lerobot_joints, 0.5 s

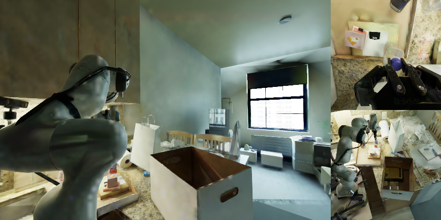R joints 43 35 9 -94 -7 129 73, 439 534 196, 0 0 -100, 29 96 0, 30. Camera -107 -349 498, 81 59 1, 59 -81 -1
{"j1.pos": 43.4, "j2.pos": 35.2, "j3.pos": 8.7, "j4.pos": -93.5, "j5.pos": -7.3, "j6.pos": 128.9, "j7.pos": 73.0, "grip.pos": 33}

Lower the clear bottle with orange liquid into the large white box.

{"j1.pos": 41.9, "j2.pos": 24.8, "j3.pos": 9.4, "j4.pos": -90.8, "j5.pos": -5.1, "j6.pos": 115.7, "j7.pos": 70.5, "grip.pos": 0}
